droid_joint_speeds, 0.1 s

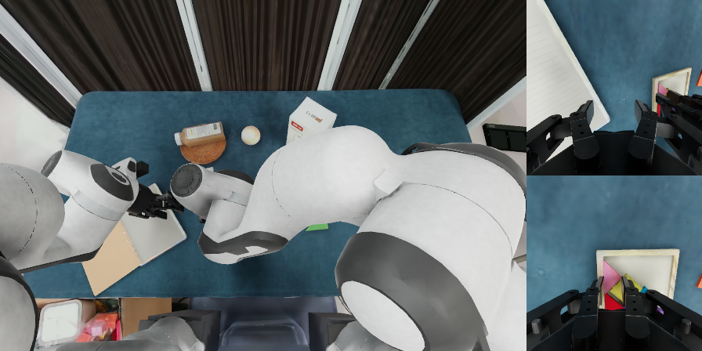R joints 19 26 28 -131 -35 145 11, 344 119 30, 5 -13 -99, 34 -93 14, 22. L joints 3 -1 11 -159 -43 142 -5, 342 276 75, -1 -44 -90, 21 -88 43, 54. Camera 123 11 856, 40 0 -92, 2 -100 0

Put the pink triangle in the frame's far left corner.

[0.01, 0.00, -0.01, 0.01, 0.01, 0.00, 0.00, 0.86, 0.00, 0.00, 0.00, 0.00, 0.00, 0.00, 0.00, 0.36]
